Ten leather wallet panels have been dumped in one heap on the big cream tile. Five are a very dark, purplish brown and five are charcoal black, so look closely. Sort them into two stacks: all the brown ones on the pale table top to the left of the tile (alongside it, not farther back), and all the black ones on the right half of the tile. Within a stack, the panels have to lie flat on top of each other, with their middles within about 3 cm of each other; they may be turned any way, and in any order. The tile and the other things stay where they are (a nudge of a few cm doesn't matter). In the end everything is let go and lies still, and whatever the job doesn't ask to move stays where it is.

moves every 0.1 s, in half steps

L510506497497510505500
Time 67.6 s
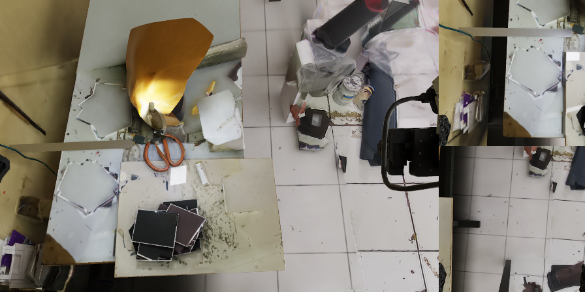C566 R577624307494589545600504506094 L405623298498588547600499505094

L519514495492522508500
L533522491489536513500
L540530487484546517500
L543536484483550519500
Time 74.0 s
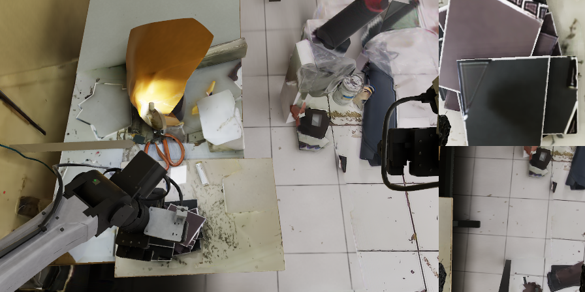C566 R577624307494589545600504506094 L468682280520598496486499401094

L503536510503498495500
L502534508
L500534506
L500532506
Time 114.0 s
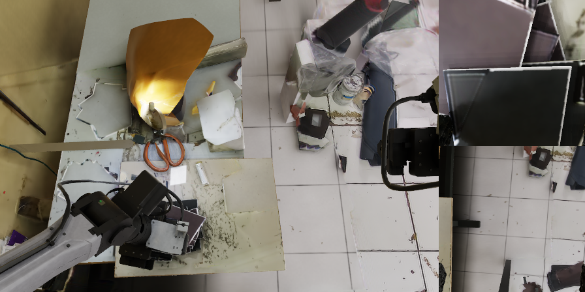C566 R577624307494589545600504506094 L467689278520598502483505402090

L499476498
L499474498
L498482499
L497490497
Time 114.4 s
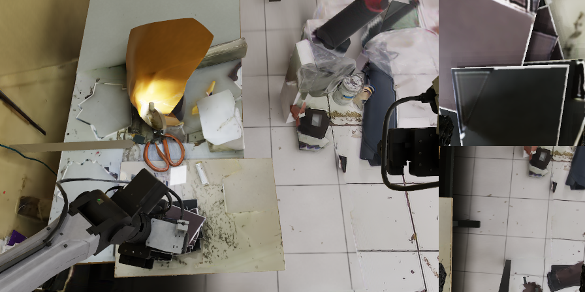C566 R577624307494589545600504506094 L467688278520598502483505402090

L498498499
L498502499
hold
hold
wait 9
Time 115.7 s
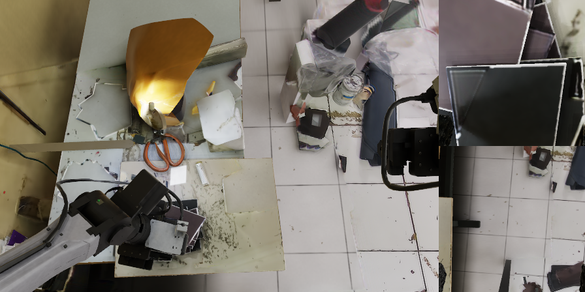C566 R577624307494589545600504506094 L467688278520598502483505402090

hold
hold
L500504500
L500508500
L500510500
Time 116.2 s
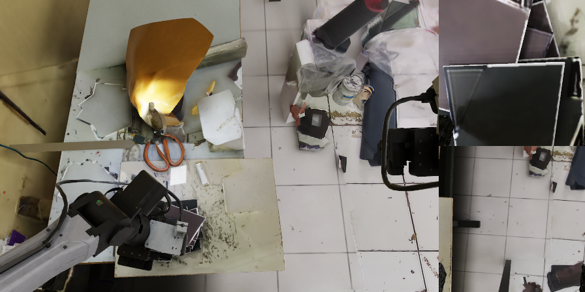C566 R577624307494589545600504506094 L467688277520598501483505402090

L501512502
L503508503
L503506503
L503504503
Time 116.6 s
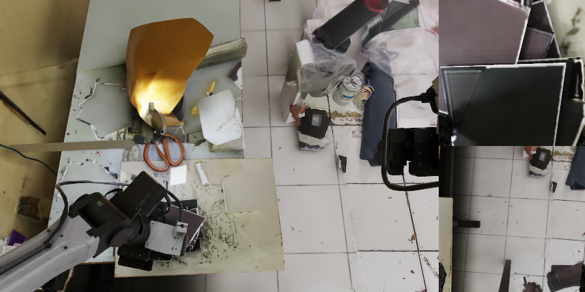C566 R577624307494589545600504506094 L467689277520598502483505402090

L501506502
L501506502
L501504502
L501504502
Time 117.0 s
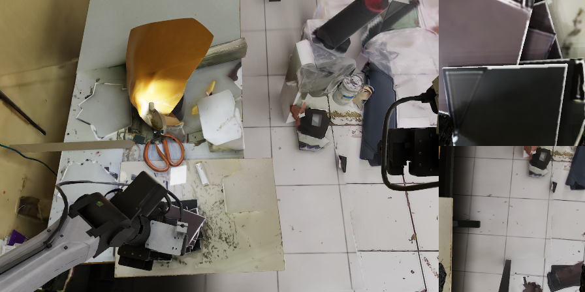C566 R577624307494589545600504506094 L467689277520598502483506402090

L501504502
L500504500
L500504500
L500504500
L500504500
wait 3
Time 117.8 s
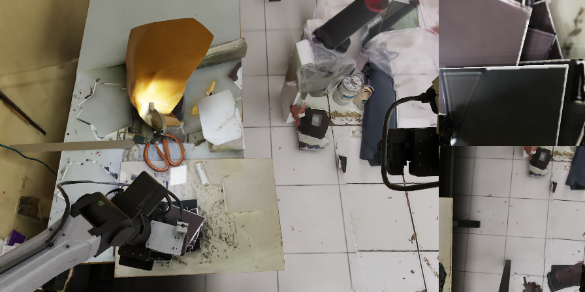C566 R577624307494589545600504506094 L467690277520598502483505402090

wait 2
L502500508
L502498514
L504498513
L504496513
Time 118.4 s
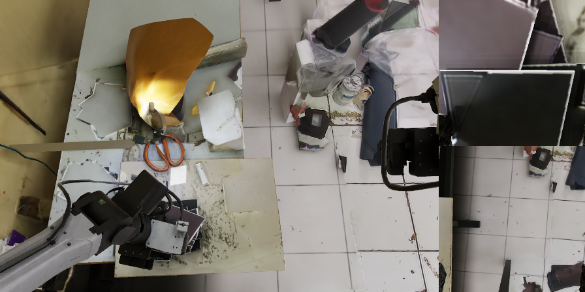C566 R577624307494589545600504506094 L467690278520598501483505402090

L503496510
L503496510502502499473
L503496510502500499473
L502496506501502502486
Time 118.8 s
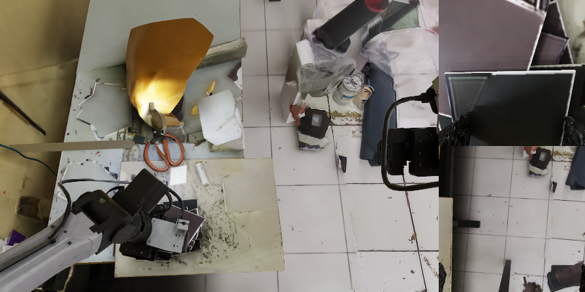C566 R577624307494589545600504506094 L468690279520598502482506402064

L501496504
L501496504
L499498504
hold
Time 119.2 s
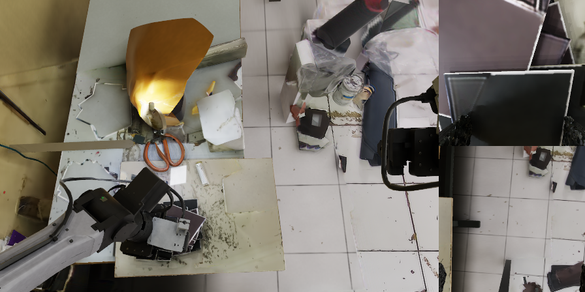C566 R577624307494589545600504506094 L468690279520598502482505402064

hold
hold
hold
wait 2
L498500499500498500527
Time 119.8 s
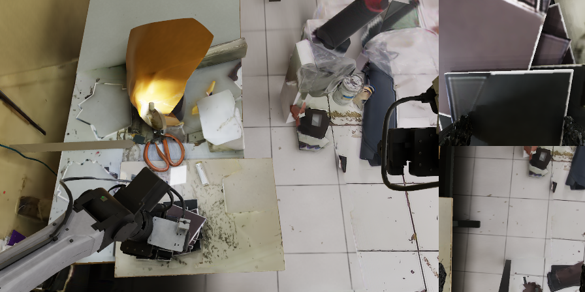C566 R577624307494589545600504506094 L468690279520598502482506402070

L498500499500498500527
L498500499500498500514
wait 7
L499488498
L499478496
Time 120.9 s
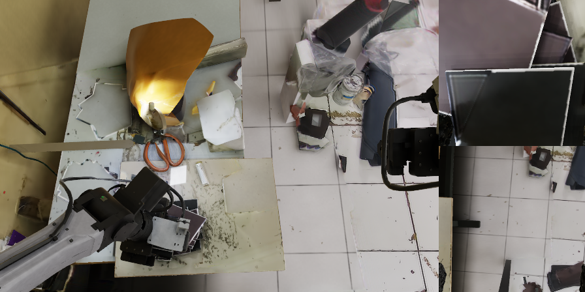C566 R577624307494589545600504506094 L468690279520598502482506402091

L499476496
L500472500
L503476503
L503484503
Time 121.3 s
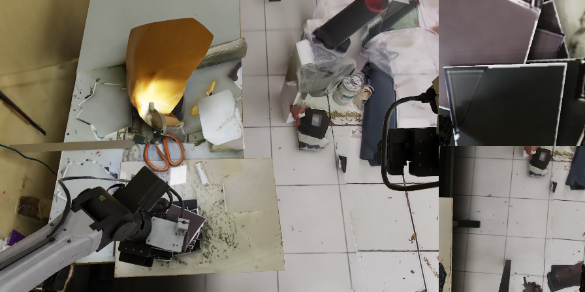C566 R577624307494589545600504506094 L467689279519598501482505402091

L503492503
L503496503
L503496503
L503496503
L503496503
L505496503
L505496503
L503496503
L503496503
L503496503
L503496503
L502498501
hold
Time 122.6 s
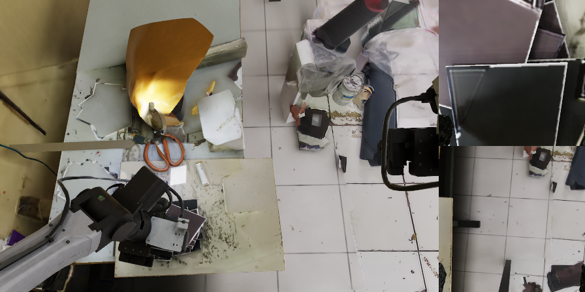C566 R577624307494589545600504506094 L467688279519598502482505402091

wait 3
L502504499
L500508500
L500512500
L499514498
L496514495
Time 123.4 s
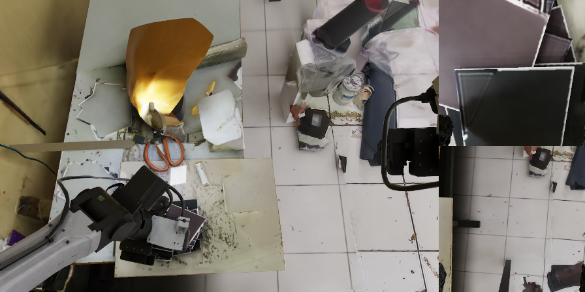C566 R577624307494589545600504506094 L468688280521598503482507402091

L496514493
L495514491
L494514493
L493514491
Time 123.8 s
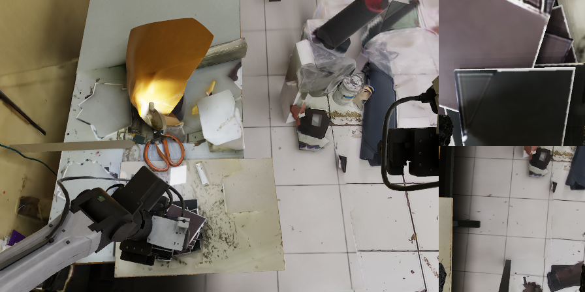C566 R577624307494589545600504506094 L468688280521598503482507402091

L496512493
L496510495
L499506498
L499506496
L499506498
L499506498
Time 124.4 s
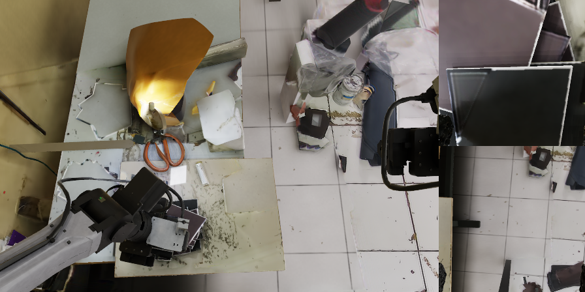C566 R577624307494589545600504506094 L467689279520598502482506402091

L499504498
hold
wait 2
L500482500
L499462498
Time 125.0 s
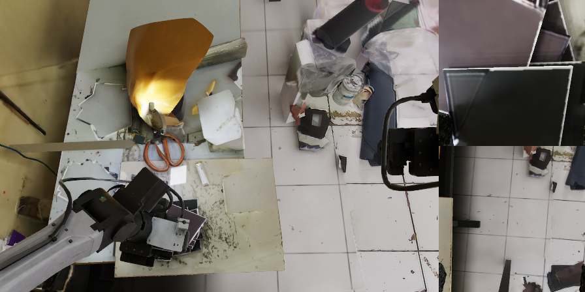C566 R577624307494589545600504506094 L467690279520598502482505402091

L499422498498500501500
L497384497496500501500
L496358495496500501500
L484354482493500504500
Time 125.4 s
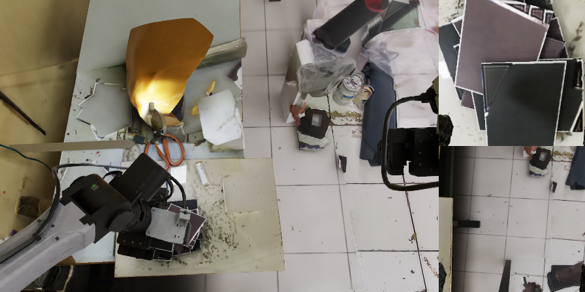C566 R577624307494589545600504506094 L469676282520598503483506402091

L477380469489500505500
L473408464489502505500
L473442464489502505500
L479458471492502502500
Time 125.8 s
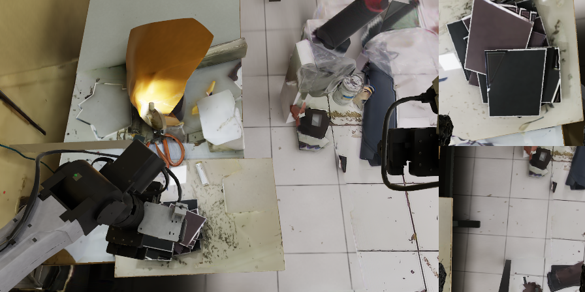C566 R577624307494589545600504506094 L467666280516599499482502402091

L488466480
L494468487
L497466490
L498468492
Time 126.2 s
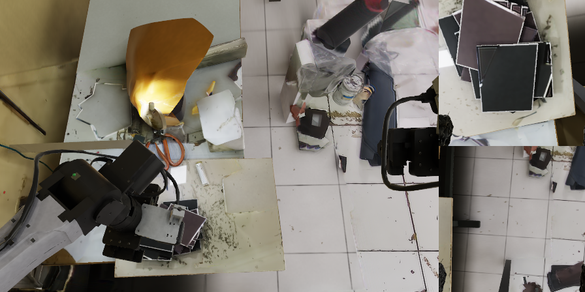C566 R577624307494589545600504506094 L466664279515599497482500402091

L498472494
L498482494
L499494496
hold
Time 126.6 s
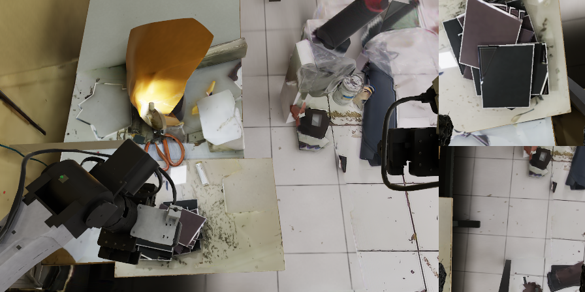C566 R577624307494589545600504506094 L466661278517598498482501402091

hold
hold
hold
L502520506
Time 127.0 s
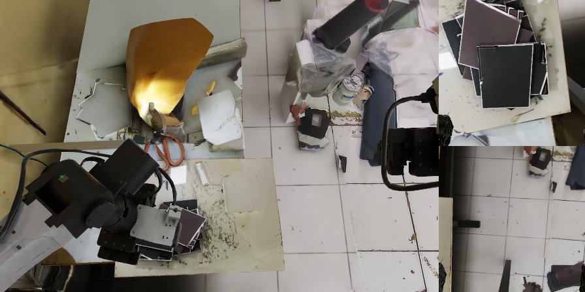C566 R577624307494589545600504506094 L466661278517598497482501402091

L501538512499498498500
L504568513499498496500
L506592515498498492500
L511588516500500492500
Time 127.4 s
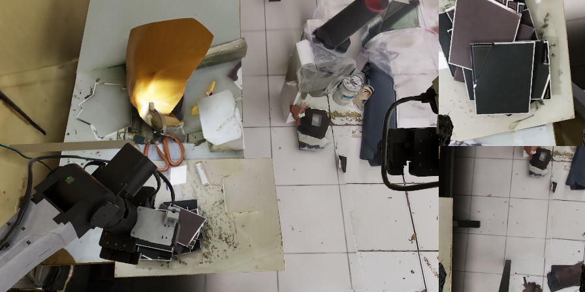C566 R577624307494589545600504506094 L464669278518598496483499401091

L518584518502502491500
L520578519502502491500
L516578514500502494500
L513566511
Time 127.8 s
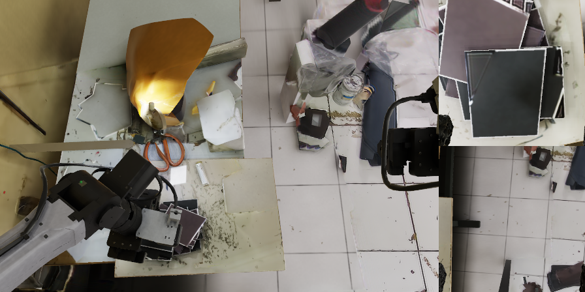C566 R577624307494589545600504506094 L466678279521598496483499402091

L511558509
L510552507
L507552504
L505548503
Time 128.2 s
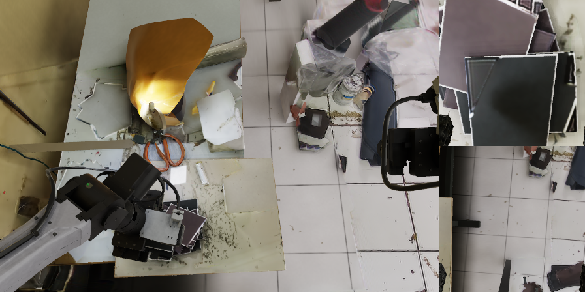C566 R577624307494589545600504506094 L467682280523597497482501402091

L504546501
L504546499
L503544497
L503542497
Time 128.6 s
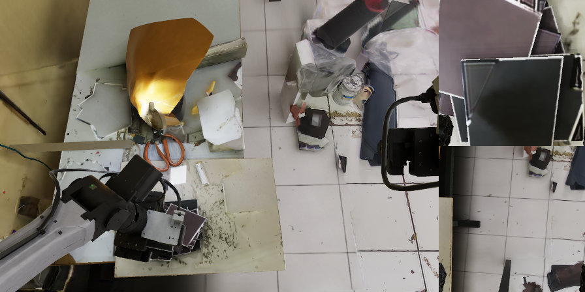C566 R577624307494589545600504506094 L467684280523597497482501402091

L501540498
L501538496
L500534494
L500532494
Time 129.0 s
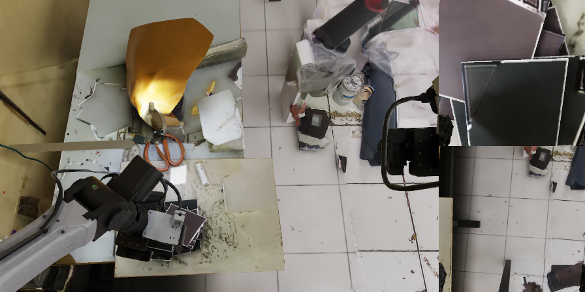C566 R577624307494589545600504506094 L467685280523597497482502402091

L500530494
L500530492
L498532492
L500526494
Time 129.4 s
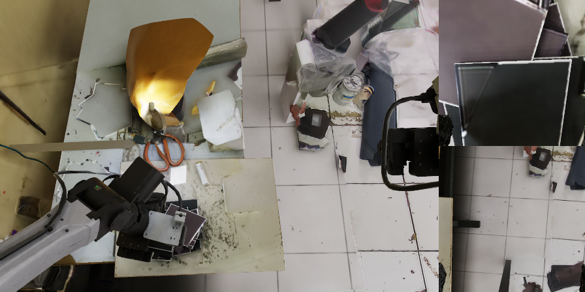C566 R577624307494589545600504506094 L467688280522597496482500402091

L501514498
L504504501
hold
hold
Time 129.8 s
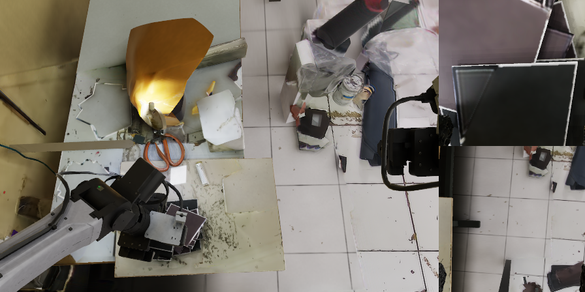C566 R577624307494589545600504506094 L467689280523597497482501402091

hold
L497500497
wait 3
L499500498500498500472
L499500498500498500472
